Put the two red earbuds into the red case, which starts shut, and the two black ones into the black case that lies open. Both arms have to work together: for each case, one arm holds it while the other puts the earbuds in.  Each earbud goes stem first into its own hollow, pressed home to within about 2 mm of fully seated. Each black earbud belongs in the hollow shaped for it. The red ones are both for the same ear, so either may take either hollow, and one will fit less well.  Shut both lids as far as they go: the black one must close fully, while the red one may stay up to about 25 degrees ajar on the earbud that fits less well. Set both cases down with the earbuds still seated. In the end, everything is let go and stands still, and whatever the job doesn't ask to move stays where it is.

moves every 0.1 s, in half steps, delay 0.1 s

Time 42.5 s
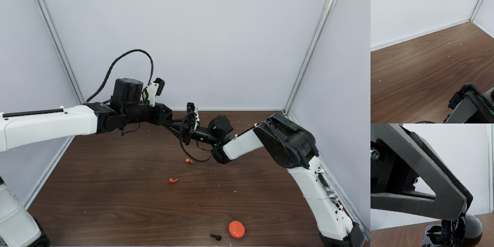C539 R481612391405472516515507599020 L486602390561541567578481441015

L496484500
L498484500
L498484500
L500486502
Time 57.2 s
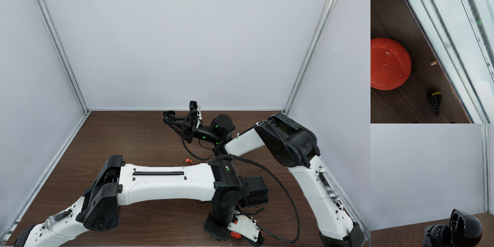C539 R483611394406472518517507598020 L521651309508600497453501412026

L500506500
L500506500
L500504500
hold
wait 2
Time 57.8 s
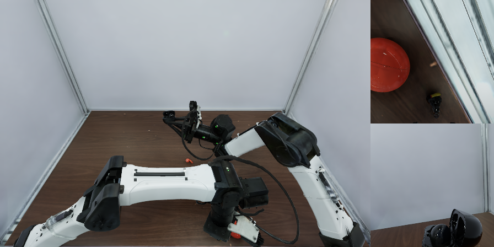C539 R483611394406472519517507598020 L521652309507600497453501412026

L500500500500492498500
L502502500500484498500
L502508500500468498500
L508504500500454496500
L510504500500444494500
L512500499500440494500
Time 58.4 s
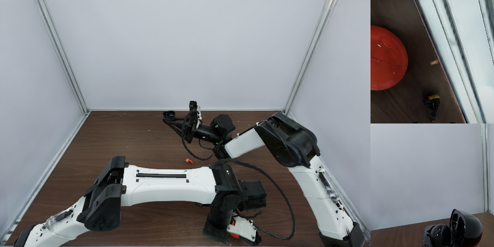C539 R483611394406472519517507598020 L519655309505600497464499407026

L514500499500438492500
L516496499502438492500
L516502501502450492500
L516502499502462492500
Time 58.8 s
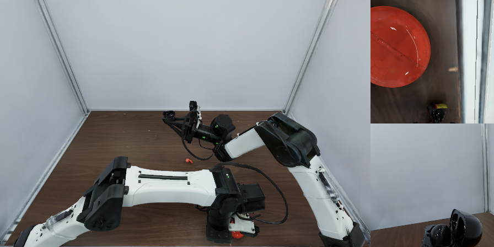C539 R483611394406472519517507598020 L520658308504600499491499400026

L514506497500474492500
L512508495500482492500
L512508495500488492500
L514506495500494492500
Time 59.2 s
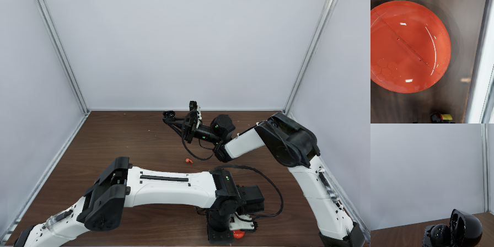C539 R483611394406472519517507598020 L520661308505600500503500400026

L516500495502496492500
L516498495502498492500
L516498495502498492500
L516498495500498492500
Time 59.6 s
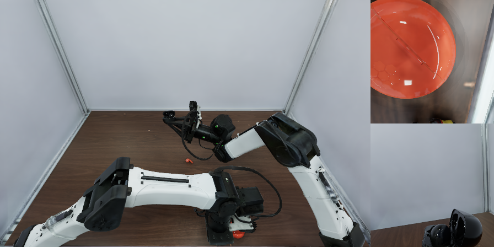C539 R483611394406472519517507598020 L520662308504600500505500400026

L516498495500498492500
L516498495500498492500
L516498495500498492500
L514498497500500492500
L514498497500500492500
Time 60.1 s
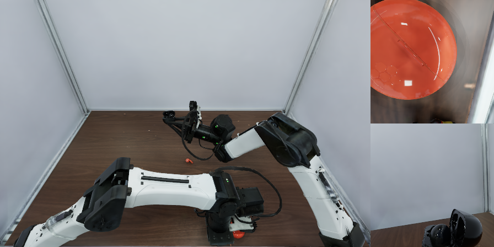C539 R483611394406472519517507598020 L520662308505600501506500400026

L514498497500500494500
L514498497500500494500
L510498496
hold
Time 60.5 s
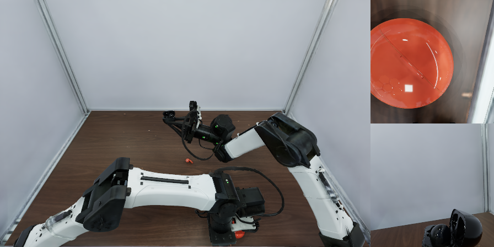C539 R483611394406472519517507598020 L523662308509600502506501400026

L488500499
L486498499
L488498499
L488498499
L490498500
L490498500
L490498500
L490498500
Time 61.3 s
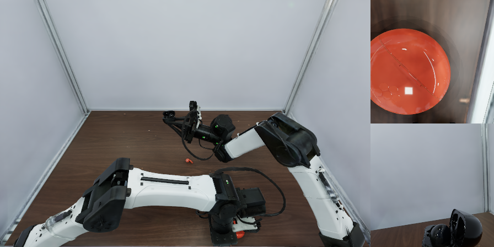C539 R483611394406472519517507598020 L523662308510599502506501400026

L492498500
hold
hold
L506498500
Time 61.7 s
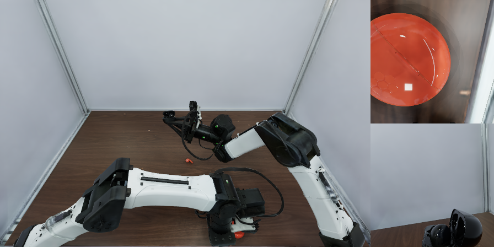C539 R483611394406472519517507598020 L522662308507600501506501400026

L508498500
L508498500
L508498500500500496495
L508498500500500496495
L508498500500500496494
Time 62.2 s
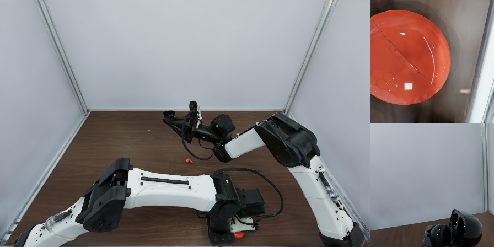C539 R483611394406472519517507598020 L521662308507600501506501400023

L508498500500500496494
L508498500500500496494
L506498500500500498494
L504498500500500498494
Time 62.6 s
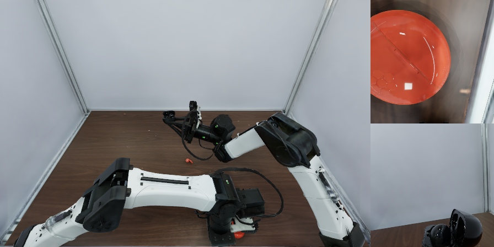C539 R483611394406472519517507598020 L521662308507600501506501400015

L504498500500500498494
L504498500500500498495
L504498500500500498495
L502484504500498498507
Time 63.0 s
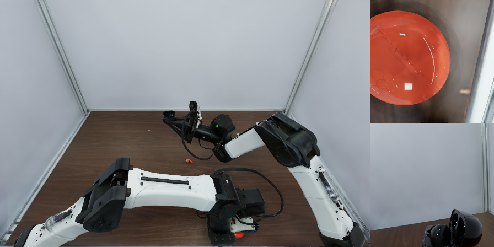C539 R483611394406472519517507598020 L521662308507600501506501400014

L500470506502496496500
L485440525505480486500
L472412543509464478500
L451386570516440465500
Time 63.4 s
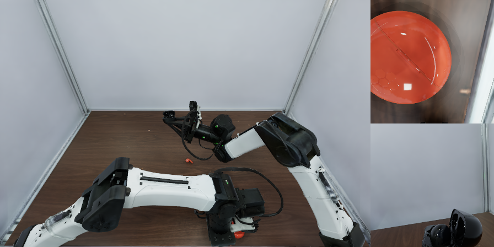C539 R483611394406472519517507598020 L520661308507600501509501400014

L452368600524422449500
L449374618529410441500
L450386626531404439500
L452398626531402441500
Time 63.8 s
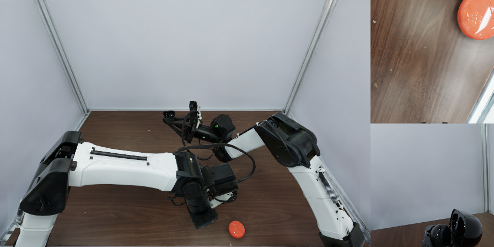C539 R483611394406472519517507598020 L511646316521597511535503406014

L450402626531400441500
L444400628531400441500
L438396627531398441500
L432392629533398441500
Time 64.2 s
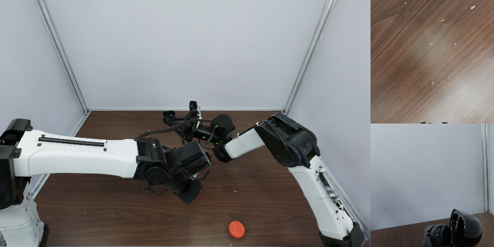C539 R483611394406472519517507598020 L503632333535586537576497435014

L426392629533396441500
L420396629533396443500
L414396626531396443500
L410396624530396445500
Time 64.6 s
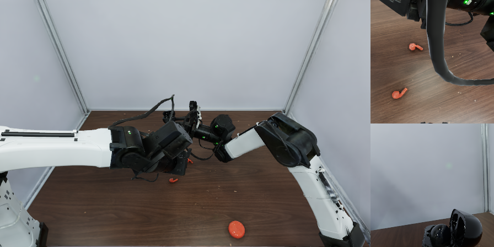C539 R483611394406472519517507598020 L497620347534573559593483468014

L407394622530394445500
L411390620532400445500
L413392618532406449500
R498500492502504500490 L427430613526426465500
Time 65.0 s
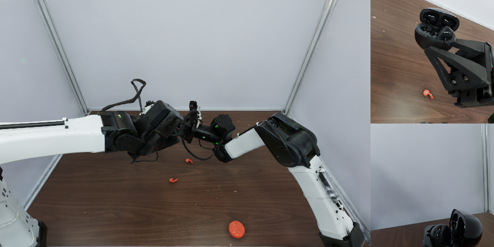C539 R483611394406472519517507598020 L487604368517557581589456513014

R495500486504510498490 L443464606517444479500
R487502471506522496490 L464502583510464492500
R484502457510536496490 L481518563508478498500
R484498459510538496490 L490516538508486500500
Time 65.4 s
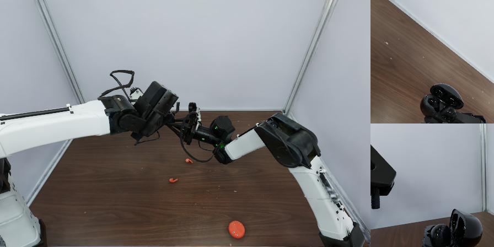C539 R482612391406473522521506598020 L480598383502551586577445531014

R487494471512536497490 L495508524510490500500
R502496498508530498490 L493506516508492502500
R513502515504524498490 L491508514506492502500
R517506519502518498490 L489510512506492506500
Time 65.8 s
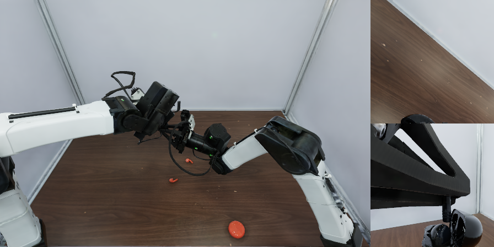C539 R478611384409472530531501595020 L481599385503550587576442531014

R515506513500512498490 L487512511504492506500
R514506509500508498490 L487512511504492506500
R512506507500508498490 L487514511504492506500
R510504506 L488512509504492506500
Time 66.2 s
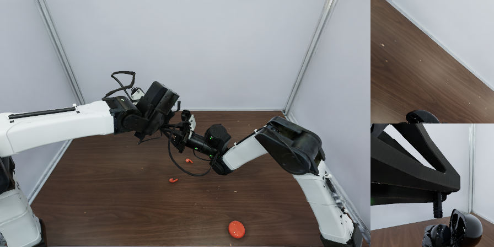C539 R479611385410473533534501594020 L481598385503549587575442531014

R508498504 L488510507504492506500
R504494504 L492504504502494504500
R504496502 L494498502
hold
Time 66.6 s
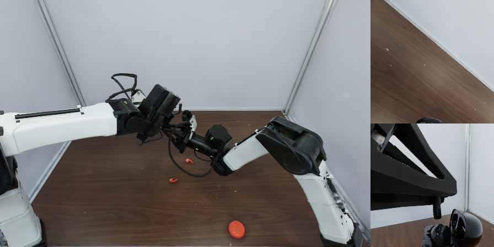C539 R480612386410473536537500593020 L480600387498548588576443532014

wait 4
L502506500
L504512500498502502500
L504514502
L506518502496502504500
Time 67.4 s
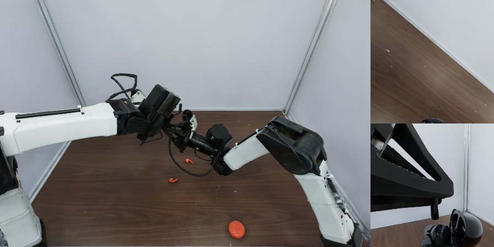C539 R480611386411473536537500593020 L479601387497548588576444533014

L506522502496502504500
L506520502
L506516500
L506514500498502502500
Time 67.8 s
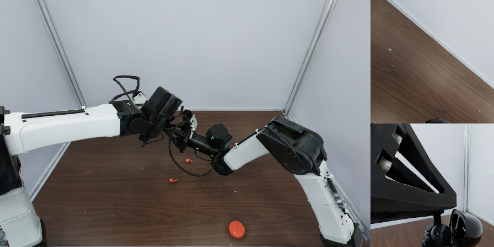C539 R480611386411473536537500593020 L479603387496549587577445534014

L506512500
L506512500
L504508500
L504506498
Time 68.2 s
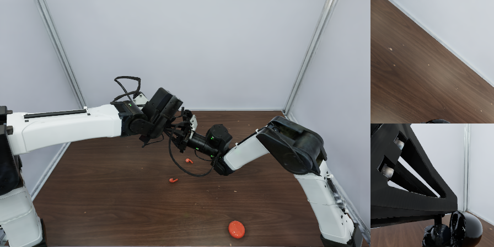C539 R481612386411473536537500593020 L480604387496549587577446534014

L504506498
L504506498
L504506498
L504506498
L504506498
L504506498
L502506498
L502506498
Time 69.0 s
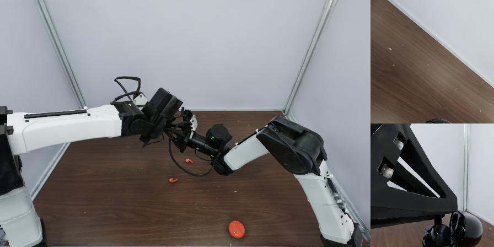C539 R481612386411473536538500593020 L480604387496549587577446534014

L502506498
L502504498
L502504498
L502504498
L500504498
L500504498
L500504498
L500504498
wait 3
R502498504 L506500494
R508500508 L512498491500504500500
R508500508500502500490 L515498489
R508500510 L515498487500504500500
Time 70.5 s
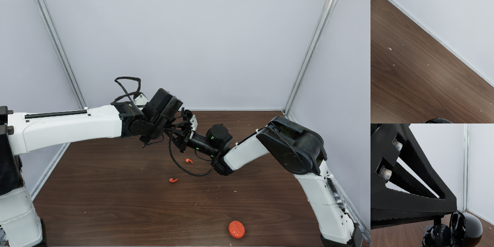C539 R481612387411473536538500593020 L480604387497549587577446533014

R508500508 L515496487
R508500510 L511492488502502498500
R508502510 L506490492
R508502508 L504490494
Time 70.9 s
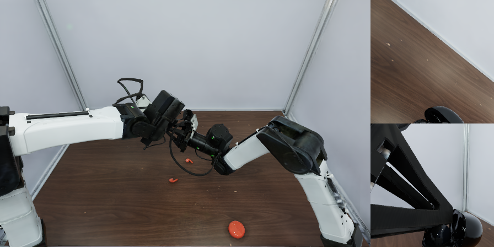C539 R481612387411473536538500593020 L482605386498550587578447532014

R506502508 L504490496
R506502508 L504490496
R506502508 L504492496
R506502508 L504494496502500498500
R506502508 L504496496
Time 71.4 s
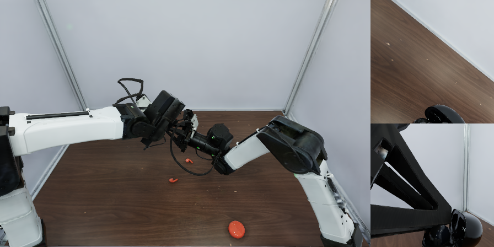C539 R481612387410473536537500593020 L482605386499550587578447532014

R506502508 L506500498502500500500
R504500508 L504502498
R504500508 L504504500
R502500504 L502506500500500502500
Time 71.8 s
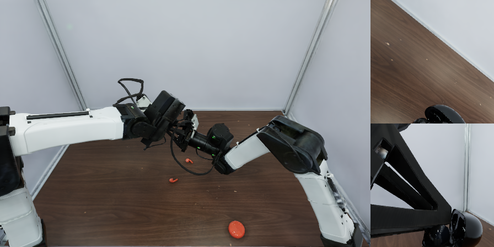C539 R482612387410473535537499593020 L482605386499549587578446532014

R500500502 L500506502
L500506500
L500506500
L500506500
L500506500
L500506500
L500506500
L500504500
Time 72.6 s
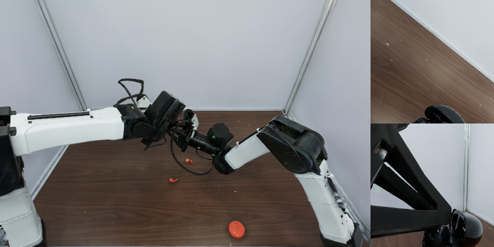C539 R482612387410474535537500593020 L482605386498549587578446532014

L500504500
hold
hold
L500502500500500500514
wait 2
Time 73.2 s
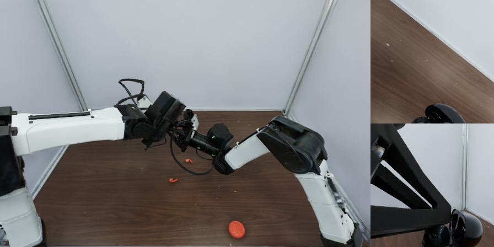C539 R482612388411474537538500592020 L482606386498549587578447532022

R498494494 L500502500500498500494
R496494490504494500490 L500498500500498500495
R496494490504494500490 L500496500500498500494
R496494490504494502490 L500496500500498500495
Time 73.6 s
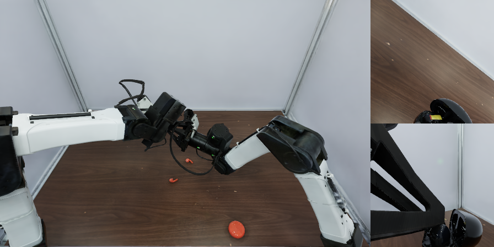C539 R482613389412475539541501591020 L482606386498550587579447532022

R496494490504494502490 L500496500500498500495
R496494492504496502490
R498494492 L502496500
R498494492 L502494500
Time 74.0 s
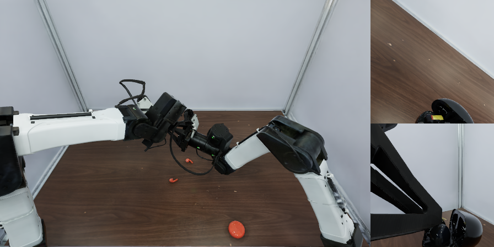C539 R482613389412475539540501592020 L482607386497550587579449532017

R498494492 L502494502
R498494494 L502496502
R498496496 L502498502
R500498498
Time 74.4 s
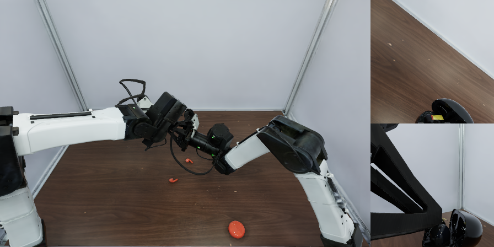C539 R482612389412474539540501592020 L482606386497550587579448532017

R500498498
hold
hold
hold
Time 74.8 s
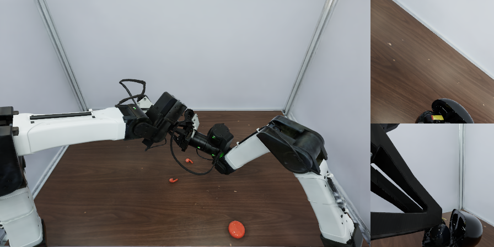C539 R482612389411474538540500592020 L482606386497550587579448532017

hold
hold
hold
hold
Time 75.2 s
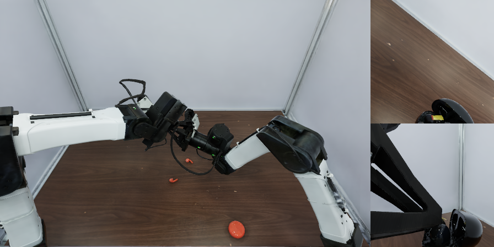C539 R483612389412473538540500592020 L483606386497550587579448532017

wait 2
L498488492
L497476484
L497466482504514504500
L497458480507526512500
L499462488513548523500
R498506502 L502466498519568531500
R498512506494502494490 L510466510524582535500
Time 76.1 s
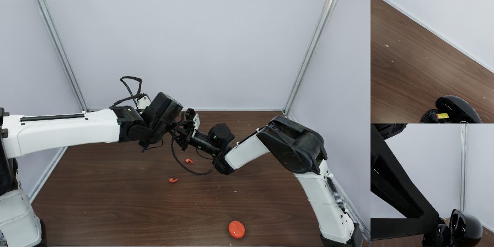C539 R483610387412470536538498592020 L482605383504548587585453523017

R498514510492504494490 L519466517528590537500
R500514510494504494490 L523468517528584535500
R500510506496502496490 L525464513529578531500
L524460507525556519500
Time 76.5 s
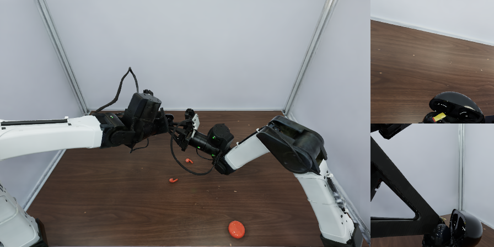C539 R483612389412473539540500591020 L481607385527547584594468488017

R496500494 L522460501520540509500
R494498490 L518464495516524501500
R494498490 L518468493512518497500
R496498496 L514474493512512495500
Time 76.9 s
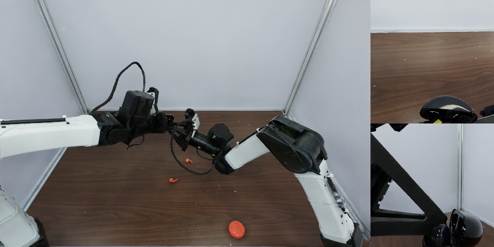C539 R483612389412473539540500592020 L482608386537546581593476471017

L512478493510510494500
L510480492508508494500
L510482492508508494500
L510482492506508494500
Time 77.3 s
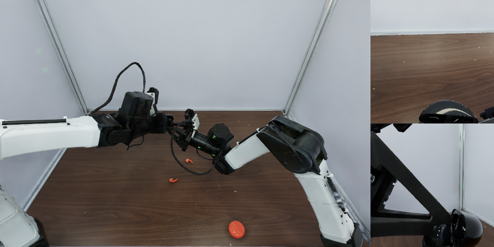C539 R483612389411474538539500592020 L482608387537544582593476470017

L510482490506508494500
L508474490506508496500
L506466490506508496500
L504454492506514496500
L500440494508522496500
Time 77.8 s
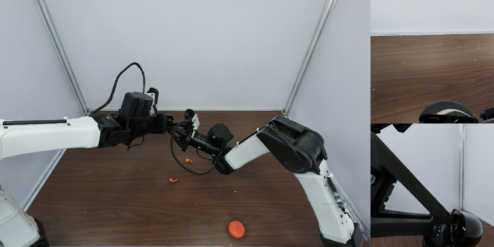C539 R483612389411474538539500592020 L482608387538544582592476470017

L502436498510546496495
R502496500 L506434500514568495495
R504496504 L510436506520590493494
R504496502 L510436508526602491494
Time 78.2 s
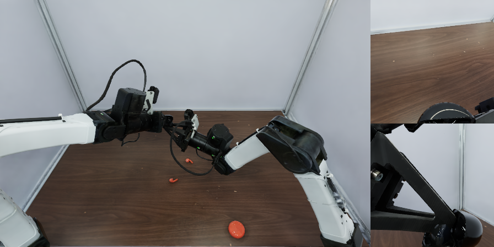C539 R482612389412474539540501592020 L482608387552546572585475454015

R502496498 L511438515534610490495
R500500496 L513446521538614490507
R499504488500492498490 L513456525545612488500
R493504478502486498490 L509464524547608488500
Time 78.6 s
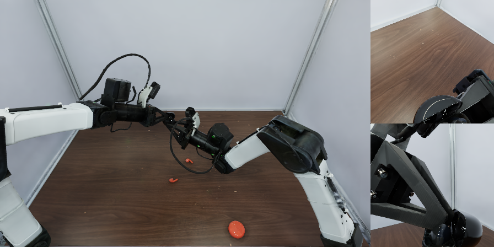C539 R484612392414473544546502589020 L483607389583540538551471419015

R485502469502484498490 L505476518545586486500
R480500463502482498490 L501488516543564488500
R474500455504480498490 L496496508538538492500
R472498453504480498490 L496500508532520495500
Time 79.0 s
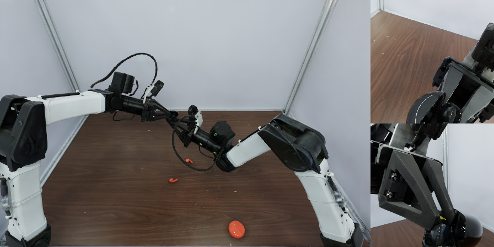C539 R487612395416474547548502588020 L485607392595532505514475404015

R474496453504480500490 L496498508528508497500
R478494457504482500490 L497496514524502499500
R480494461504482500490 L499496518522498501500
R480496463504484500490 L499496520520496501500
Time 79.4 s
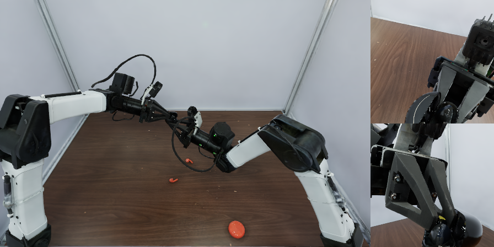C539 R486613394415474546547502588020 L484608390596528497503479402015

R480496465504484500490 L499498520520496501500
R480496465504484500490 L499496520518494501500
R480496465502484500490 L499498522518494501500
R480496465502484500490 L499498522518494501500
R480496465504484500490 L499498522518494501500
R480496465504486500490 L499498522518494503500
R480496465504486500490 L499498522518494503500
R480496465504486500490 L499498522518494503500
R479496467504486500490 L499496522518494501500
R479496467504486500490 L499496522518494501500
R479496467502486500490 L496494510518494503514
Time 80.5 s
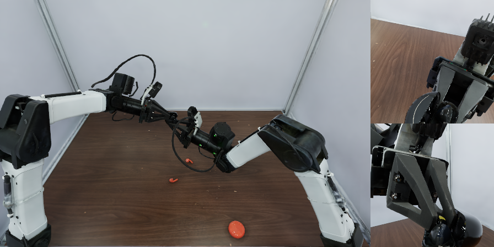C539 R486613394415474545546502589020 L484608390596528497502480402015

R479496467504486500490 L490492498520494503505
R479496467504486500490 L485492483518494503500
R481490467506486500490 L481486479520490503500
R487486477506492502490 L483480481520490503500
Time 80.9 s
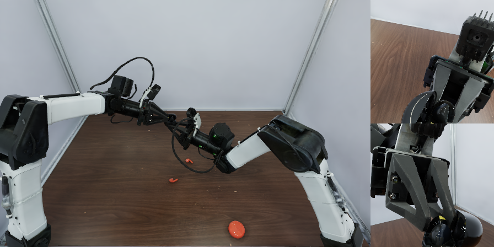C539 R484614391413476542543503590020 L482609387596527495501480402020

R494486490506496502490 L487478487520490503500
R500486500 L492472498520490503500
R504490506 L492470504518492503500
R506492510502506502490 L490460510518492503500
